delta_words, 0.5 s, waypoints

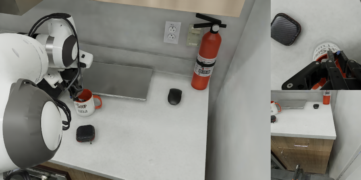R -254 650 620, -6 100 -6, -67 0 74, 13. Camera 764, 0 70 71, 100 0 0

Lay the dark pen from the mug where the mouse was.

R right 8 up 59 near 49 tipaway 11 ccw 30 tipright 7 close 13
